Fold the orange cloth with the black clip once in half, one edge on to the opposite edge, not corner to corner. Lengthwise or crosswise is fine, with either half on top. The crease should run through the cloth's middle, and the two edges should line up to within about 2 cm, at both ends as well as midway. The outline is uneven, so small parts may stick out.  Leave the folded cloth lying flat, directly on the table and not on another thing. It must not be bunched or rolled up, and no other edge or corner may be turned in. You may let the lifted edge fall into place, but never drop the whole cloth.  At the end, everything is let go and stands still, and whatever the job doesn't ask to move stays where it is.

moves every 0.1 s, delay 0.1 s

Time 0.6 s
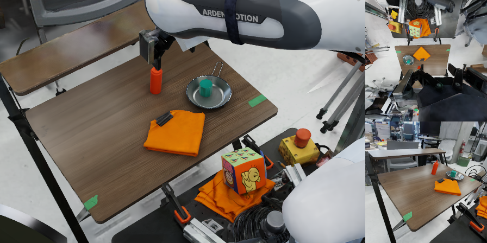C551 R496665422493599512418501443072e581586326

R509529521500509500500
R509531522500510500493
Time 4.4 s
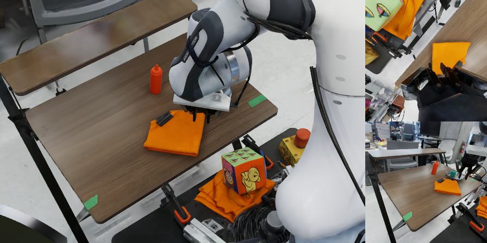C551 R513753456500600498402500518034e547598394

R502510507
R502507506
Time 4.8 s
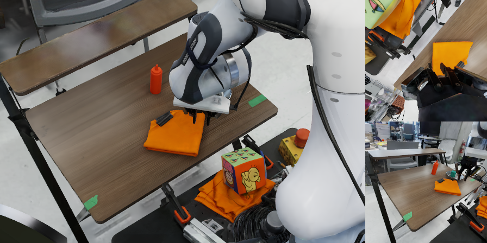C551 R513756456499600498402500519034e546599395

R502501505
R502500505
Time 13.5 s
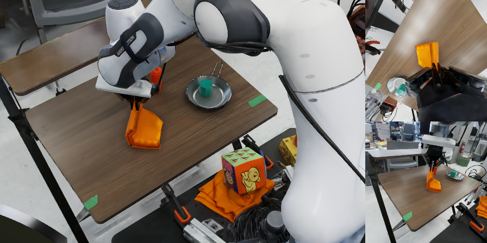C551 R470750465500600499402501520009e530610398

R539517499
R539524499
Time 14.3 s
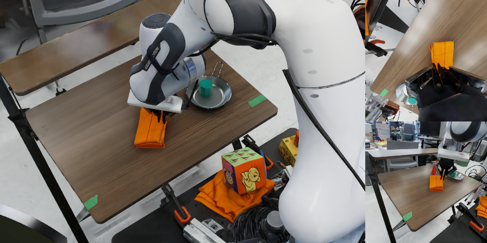C551 R486762462500600499402500520009e534611402

R502512509501498500517
R501509509502498500517
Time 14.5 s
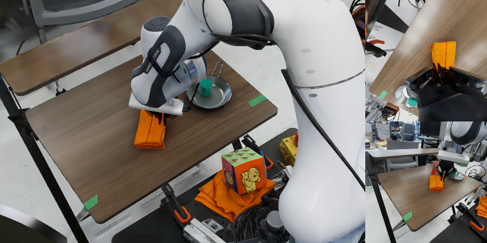C551 R487763462500600498402501520019e534611402

R500508510502498500507
R500508509
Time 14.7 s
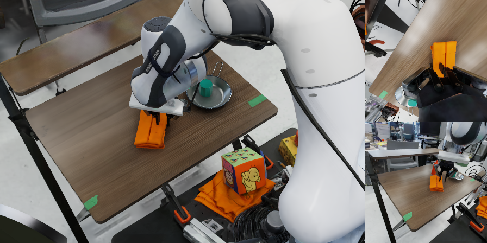C551 R487763462500600499402500520027e534611402

R500508509
R500508508
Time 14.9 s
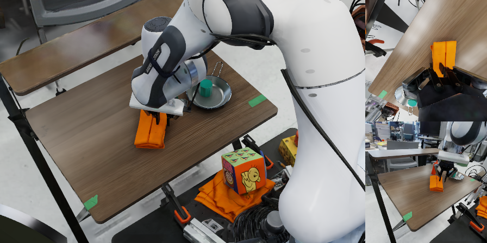C551 R487764463500600499402500519027e534612403

R499506506
R497504504
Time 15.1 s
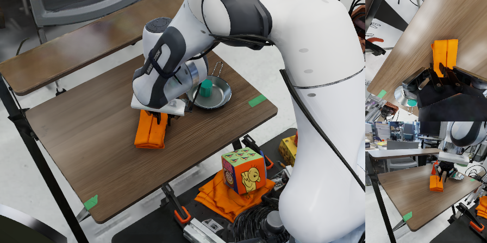C551 R488765464500600500402500519027e533613403

R497502502
R498500501
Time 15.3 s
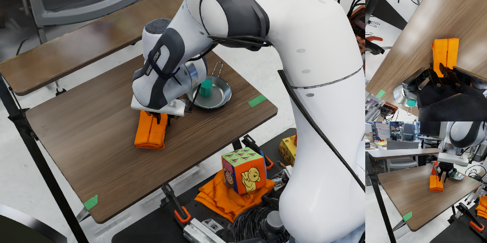C551 R487766464500600500402500518027e533613403

R501488500500500500505
R503478499500501500505
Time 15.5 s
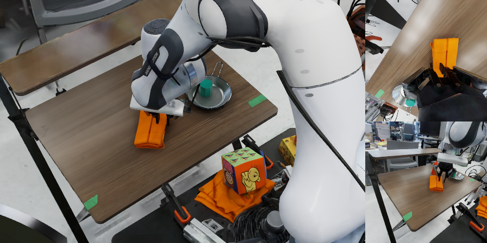C551 R486766464500600500402500518028e532613403

R505456498499501500509
R507435496499501500506
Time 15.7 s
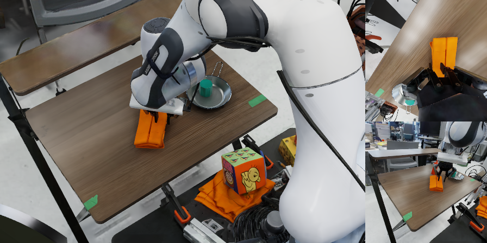C551 R486763466500600502402499518033e533612402

R511420492498501499509
R514412488497501499505
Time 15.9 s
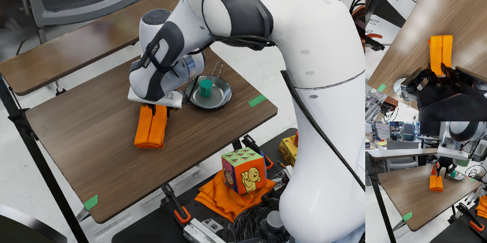C551 R485754468500600503402499518039e535608399

R514434484497501500500
R513458481496501500500
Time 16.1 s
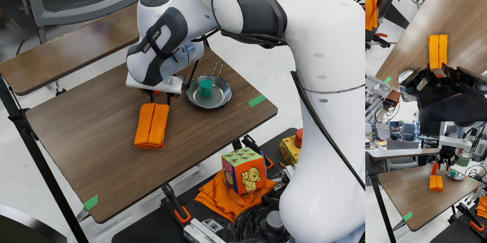C551 R486742469500600504402500518043e538602394

R512482480496501500500
R510495481495501500500
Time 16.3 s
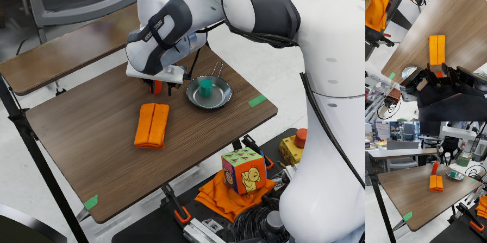C551 R487738468500600504402500518043e540599392

R508498483496501500500
R506496485496501500500
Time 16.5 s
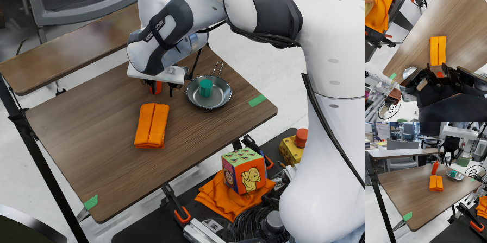C551 R487739467501600503402500518043e540599391

R504494488497501501500
R503493492
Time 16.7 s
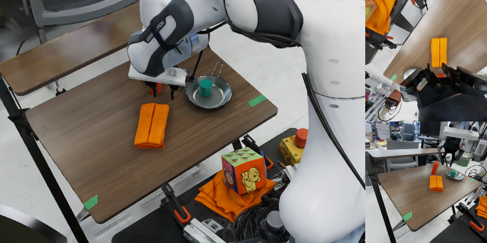C551 R488739465501600501402500518043e541599391

R502494495
R501496498
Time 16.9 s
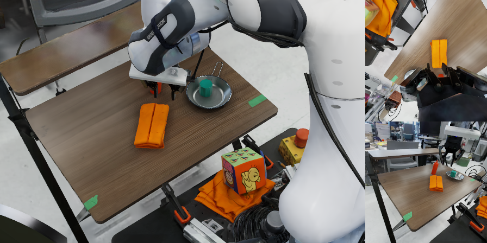C551 R489738464500600500402500519043e542598390

hold
hold
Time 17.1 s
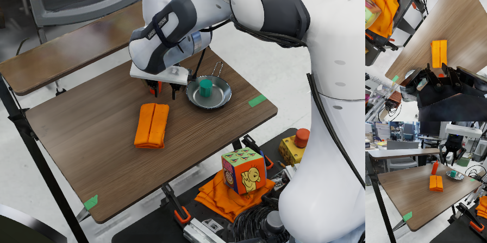C551 R489737464500600500402500519043e542597390

R499502501
R499502501
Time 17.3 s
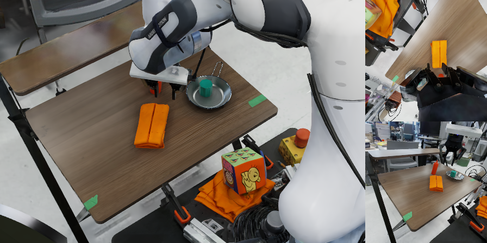C551 R489737463500600500402500519043e542597390

R499502501
R499502501
R499502501
R499502501
R499502502
R499502501
R499502502
R499502502
R499502502
R499502502
R499501502
R499500502
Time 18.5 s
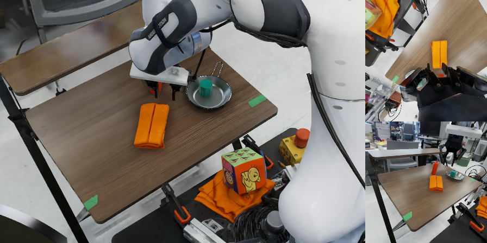C551 R489738463500600500402500519043e542597390

R498500503
R498500502
R499500502
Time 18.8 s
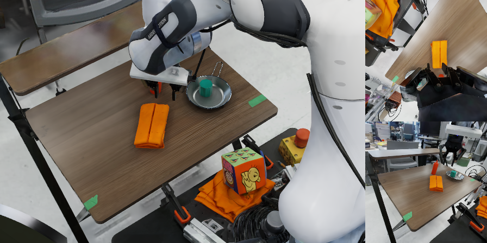C551 R489738464500600500402500519043e542597390

hold
hold
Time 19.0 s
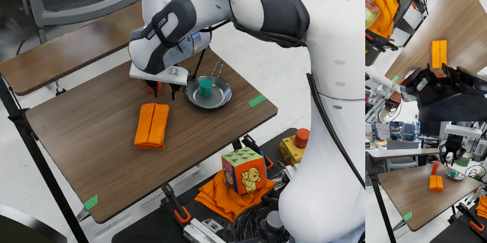C551 R489738464500600500402500519043e542597390

done
